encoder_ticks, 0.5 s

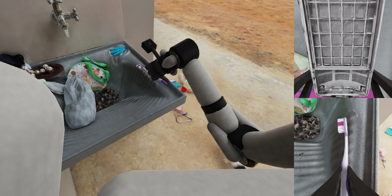R joints -17 2 -28 -120 1 84 -12, 577 42 44, 59 39 -71, 62 -78 8, 9. L joints -51 128 -66 -122 17 1 -58, 245 475 70, 3 -7 -100, -92 -39 0, 79. Torso joints 703. Base. Camera 65 59 420, 69 0 -72, -1 -100 -1
1849,2073,1727,685,2064,3008,1915,9,1463,3507,1302,661,2246,2055,1392,79,703,0,0,2048

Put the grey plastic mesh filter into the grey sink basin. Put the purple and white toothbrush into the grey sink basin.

1843,2080,1728,684,2106,2999,1933,0,1467,3415,1397,597,2278,2249,1375,66,703,0,0,2048
